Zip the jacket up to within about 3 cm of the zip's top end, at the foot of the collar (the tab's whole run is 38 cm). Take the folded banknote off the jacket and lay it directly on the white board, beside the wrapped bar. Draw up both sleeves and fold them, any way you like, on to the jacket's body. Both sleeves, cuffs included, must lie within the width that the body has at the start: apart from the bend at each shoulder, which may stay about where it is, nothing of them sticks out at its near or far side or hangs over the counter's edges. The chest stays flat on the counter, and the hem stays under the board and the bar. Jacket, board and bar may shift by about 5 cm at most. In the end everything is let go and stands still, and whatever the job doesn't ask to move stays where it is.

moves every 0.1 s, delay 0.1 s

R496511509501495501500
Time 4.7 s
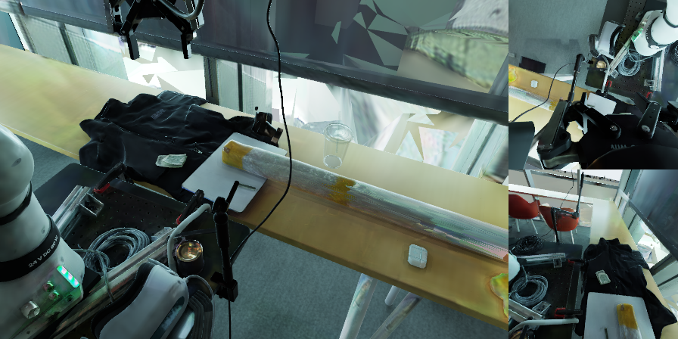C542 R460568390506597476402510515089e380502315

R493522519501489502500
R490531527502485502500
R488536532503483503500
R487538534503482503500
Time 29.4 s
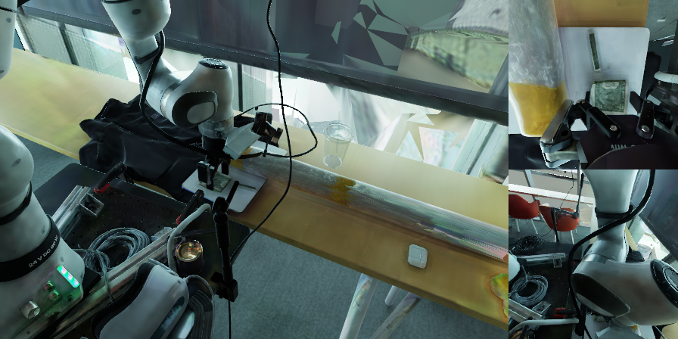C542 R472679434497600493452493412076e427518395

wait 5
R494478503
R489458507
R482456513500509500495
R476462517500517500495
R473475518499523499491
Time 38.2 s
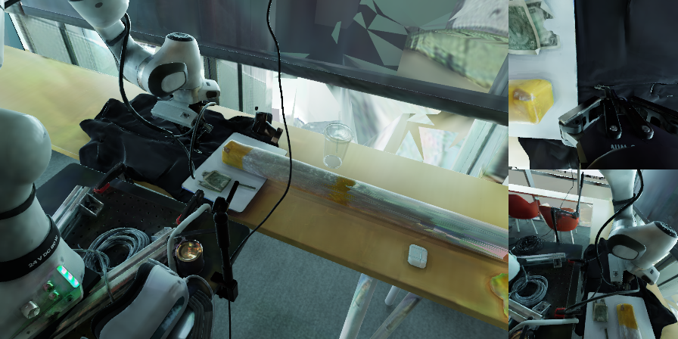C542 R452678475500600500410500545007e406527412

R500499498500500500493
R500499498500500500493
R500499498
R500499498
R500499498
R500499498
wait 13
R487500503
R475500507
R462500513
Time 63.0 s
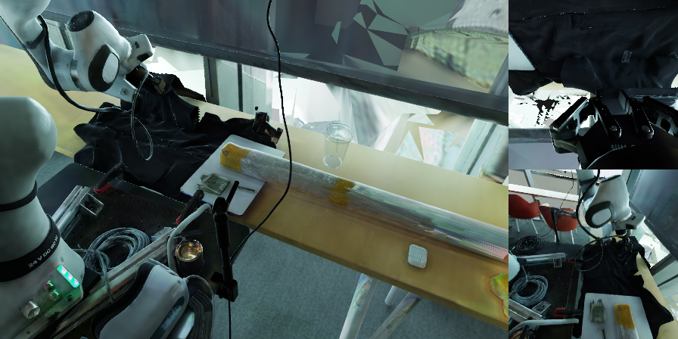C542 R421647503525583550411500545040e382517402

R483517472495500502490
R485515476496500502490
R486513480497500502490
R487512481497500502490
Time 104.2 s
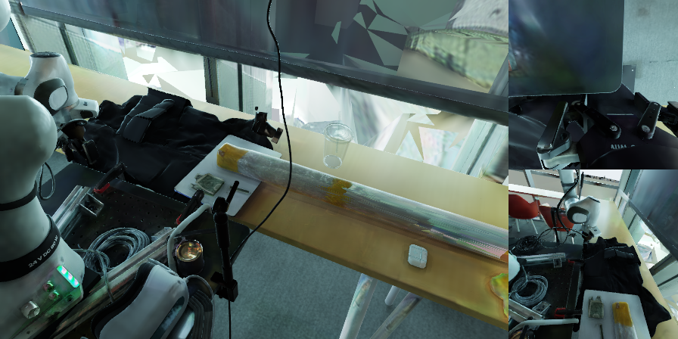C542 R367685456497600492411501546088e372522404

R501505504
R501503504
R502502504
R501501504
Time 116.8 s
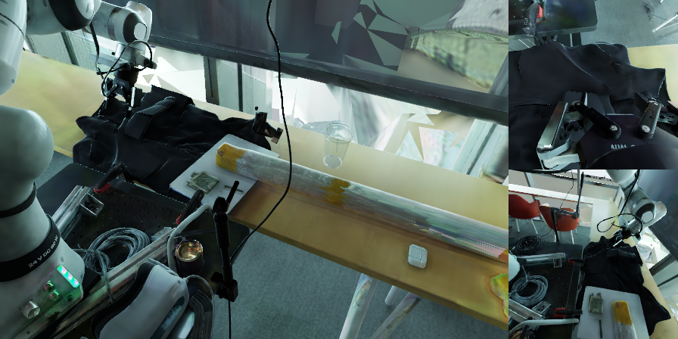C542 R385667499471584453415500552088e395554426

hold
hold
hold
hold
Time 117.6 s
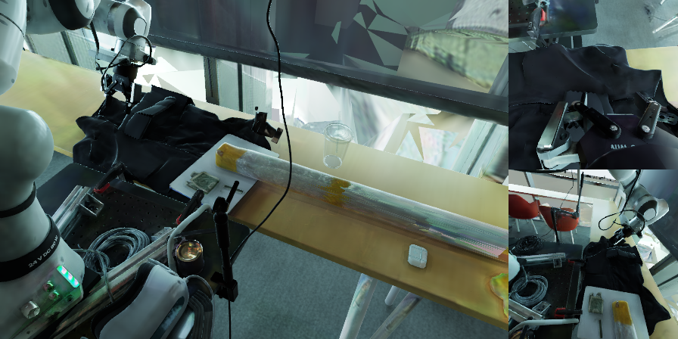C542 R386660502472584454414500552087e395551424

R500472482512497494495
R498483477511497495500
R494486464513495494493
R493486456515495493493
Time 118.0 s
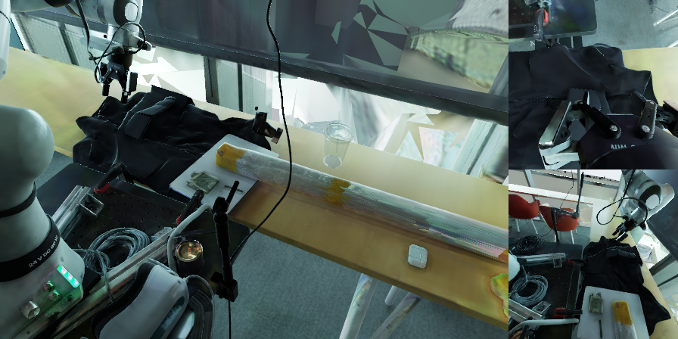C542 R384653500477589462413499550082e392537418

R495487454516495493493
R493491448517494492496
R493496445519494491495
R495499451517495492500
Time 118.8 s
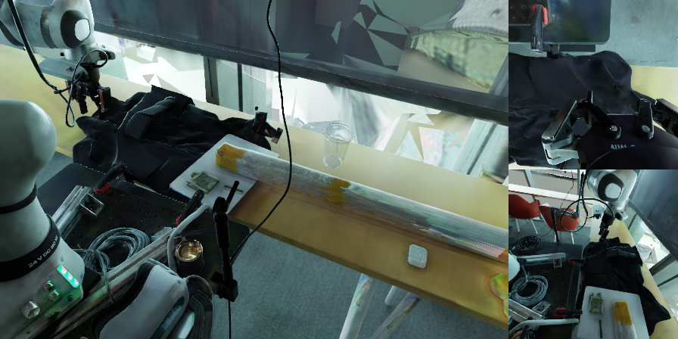C542 R376656476495599489408500539069e384512397

R493521463517496491495
R493520467516496492500
R497512476512498494500
R499509482511499495500
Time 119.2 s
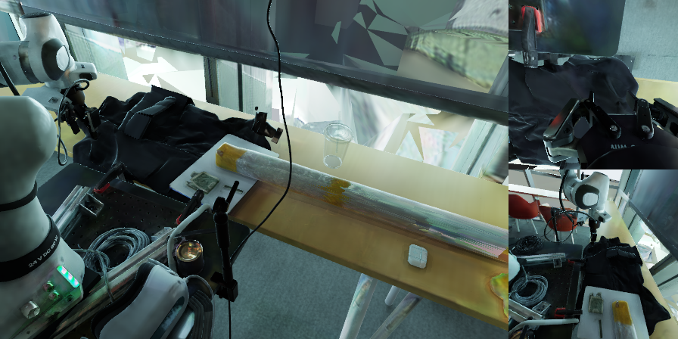C542 R371664465504600503406503534064e379510392

R501506488510499496500
R501505491510499496500
R501505493509499497500
R501505496508499497500
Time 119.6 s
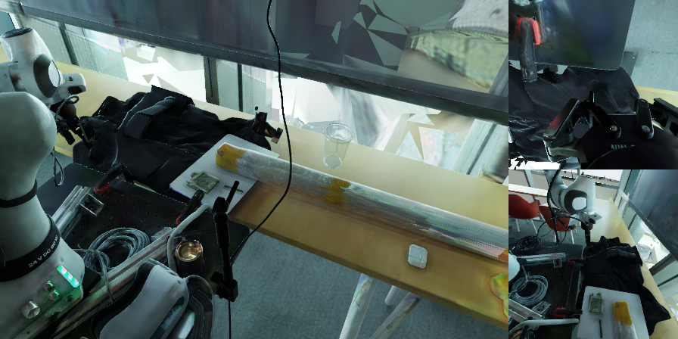C542 R370667459508599511406504533064e374510390

R502505499507500497500
R503506502506500497500
R503506503506500497500
R504507504506500497500
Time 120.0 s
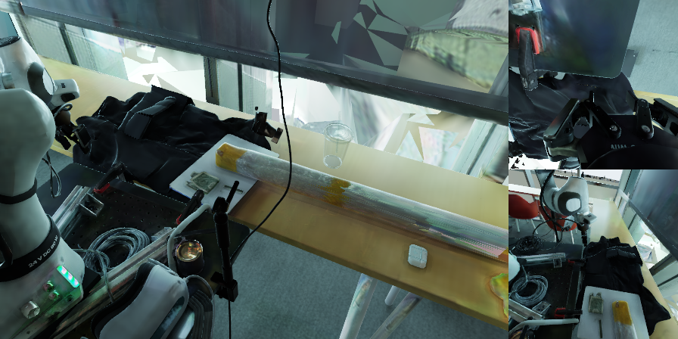C542 R369668456509599514405504532064e371510388

R504507504506500497500
R505505506505500498500
R505503509504500498500
R506501511503500498500
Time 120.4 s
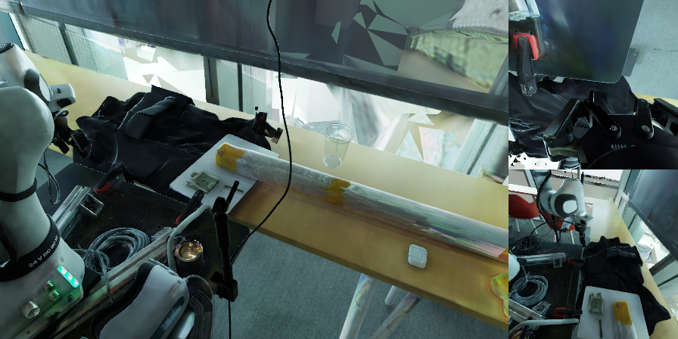C542 R368670454510598517405505531064e367511388

R507500512503501499500
R507500512503501499500
R506500512503501499500
R505501510
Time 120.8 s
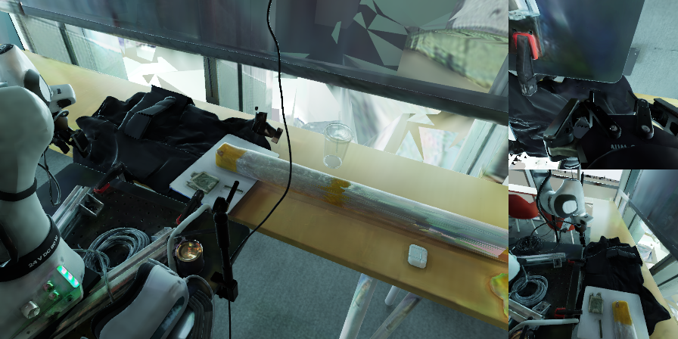C542 R369669455511598518405505532064e367511388

R503501508
R500501506
R499501504
R499501502
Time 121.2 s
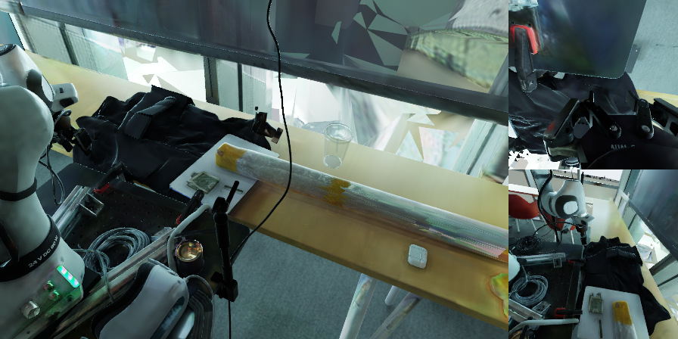C542 R370670457512597519405505532064e366512389

hold
hold
hold
hold
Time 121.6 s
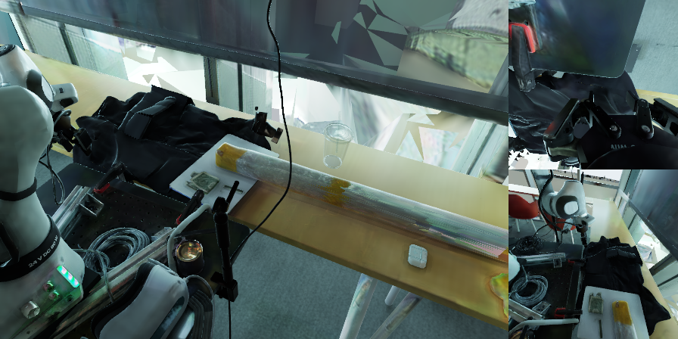C542 R369670457512597519405505532064e365513389

R495504502501503501524
R491510504501507502524
R491510504501507501522
R489513504501508502513
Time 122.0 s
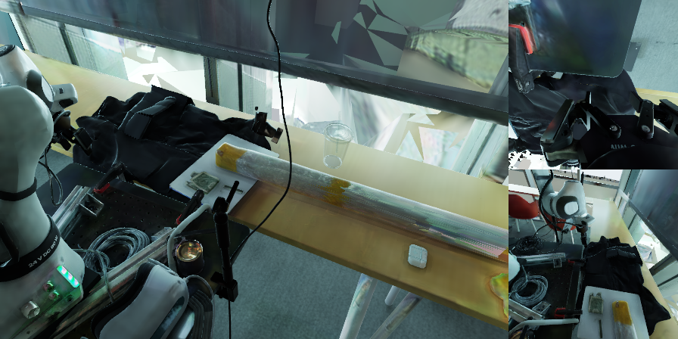C542 R369671458512597520407504536084e364514390

R488514505501508502505
R487514504501508502500
R490511503501506502500
R490510503501506502500
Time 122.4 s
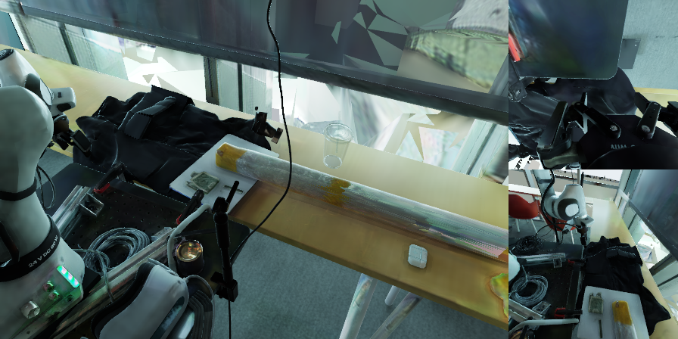C542 R367673459512597520409503541088e362516391

R487511502501506502500
R486514502501506502500
R484516503501506502500
R483518503501506502500
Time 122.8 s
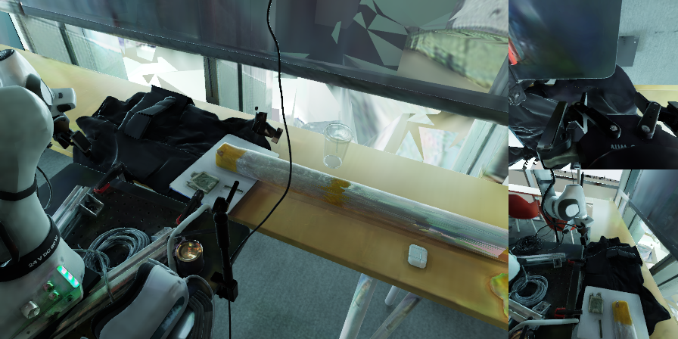C542 R367673460512597521411501545088e362516391

R483519503500505501500
R483519502500504501500
R483519502
R483519502
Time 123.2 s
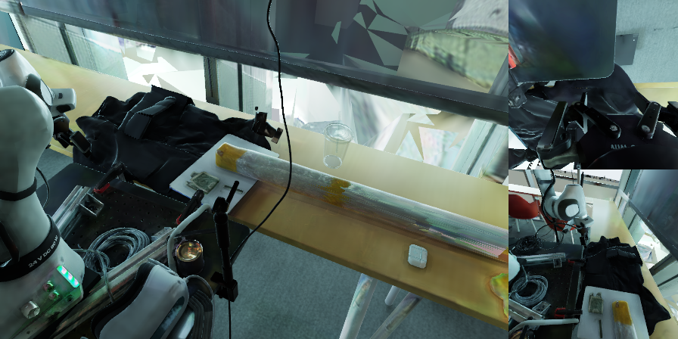C542 R367673460512597522413500548088e362516391

R483519503
R483519503
R483519503
R483519503
R483519503
R483519503
R483519503
R483519503
R483519503
R500500500500500500500
hold
R503497498
R502497498
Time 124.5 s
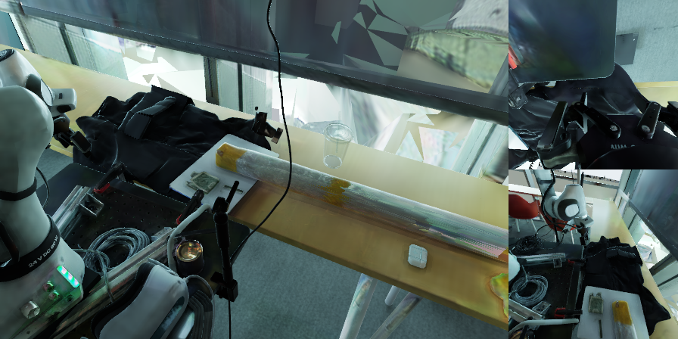C542 R367673460512597522413500549088e362516391

R501497498
R500497497
R500497497
R499498497e501498497
R496499498e502498499
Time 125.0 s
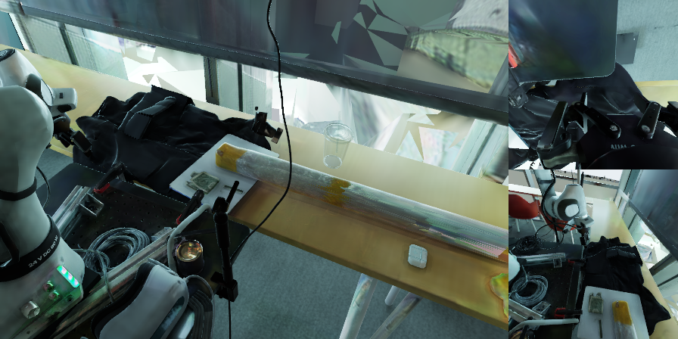C542 R368673460512597522413500549088e362516391

R493500499499499501500e504499501
R489502500e507499504
R487503501498501502500e509500507
R488505502498502502500e513501510
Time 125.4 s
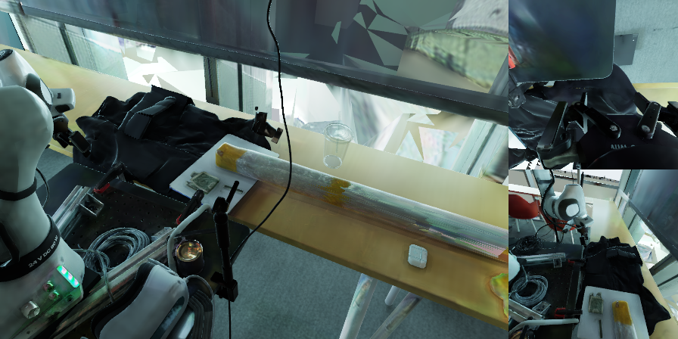C542 R366673460512597522412500548088e362516391

R491506503498502502500e515502513
R493507502497502501500e517502514
R497508501497502500500e516503514
R499508501498503499500e515503514
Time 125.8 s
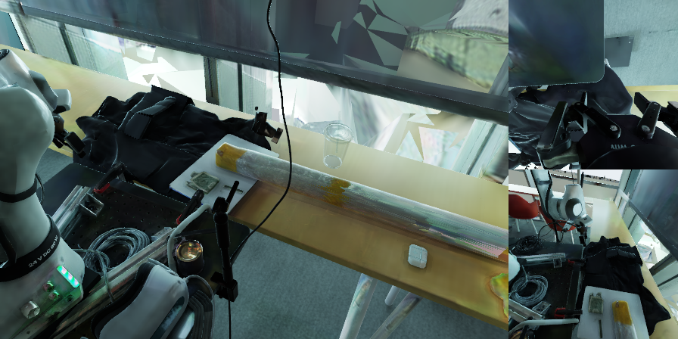C542 R362674460510597522412498547088e365516393

R501508501498503499500e514504513
R502507501499503499500e512504511
R503506502e509503509
R502505502e507503507
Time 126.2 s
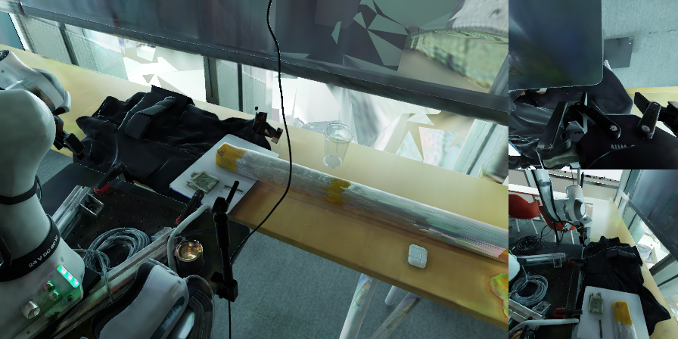C542 R362675460510597521413498548088e368517396

R502504501
R502503501
R502503501
R502502501
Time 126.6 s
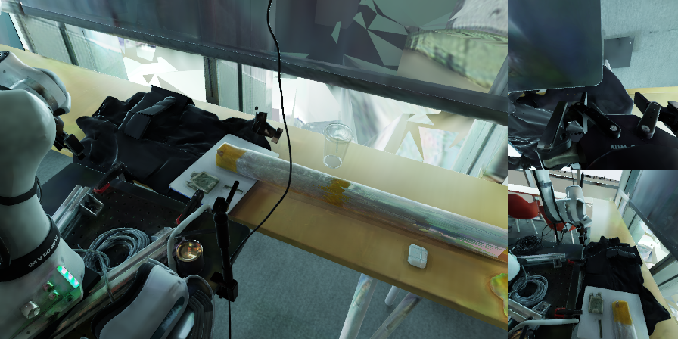C542 R362675460510597521413499549088e368517397

R502502501
hold
hold
hold
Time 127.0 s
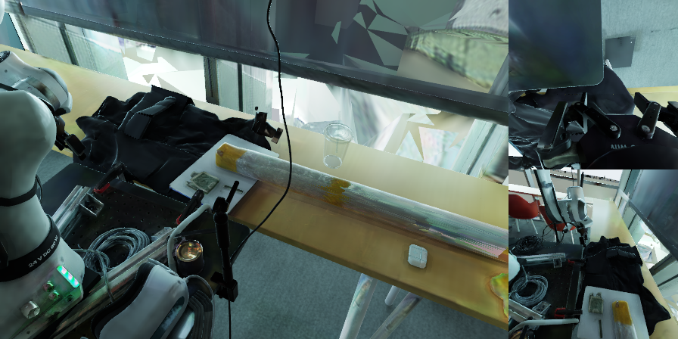C542 R362676461511597520413500550088e369517398

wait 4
R501504501
R501509502
R502514503
R501517505
R501519506
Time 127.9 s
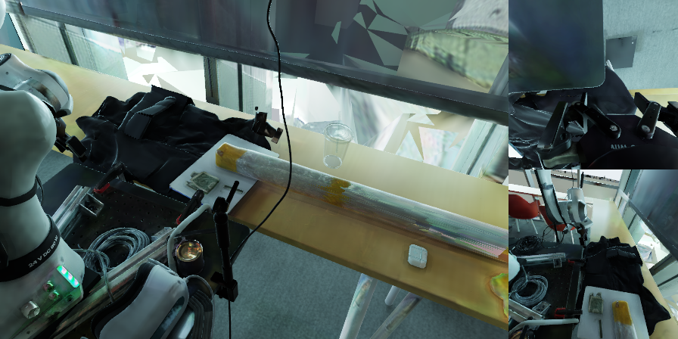C542 R363679460512597519413501550088e368519399

R500519507
R500518507
R500516507
R501514508
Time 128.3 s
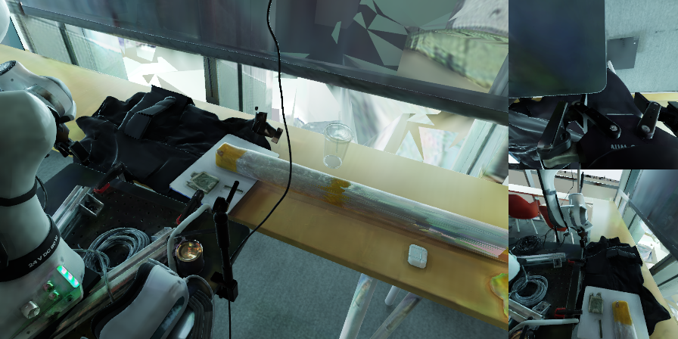C542 R363684461512598518413502550088e366523402

R501512508
R501510507
R501510507
R501508506
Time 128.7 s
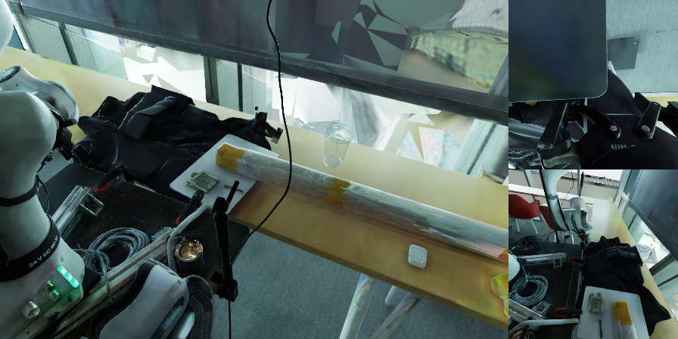C542 R363687462512598518413502550088e365526404

R500505506
R500502505
R500500504
R500499504
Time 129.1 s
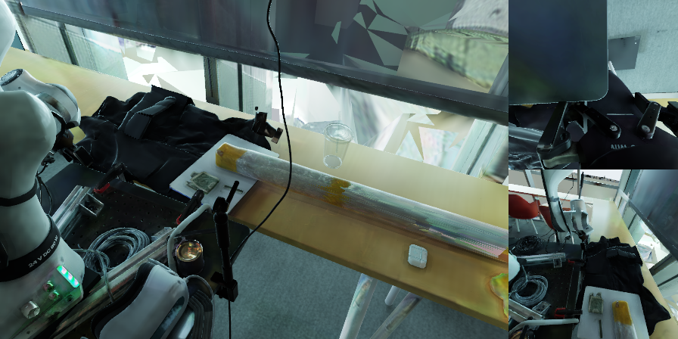C542 R363689462512598518413502550088e364528405

R500499504
R500500502
R500500501
hold
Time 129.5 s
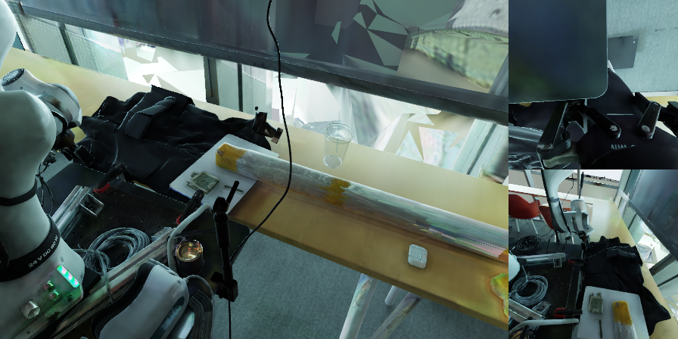C542 R364689463511597520413500550088e363529405

hold
R500503500
R501505500
R501506500
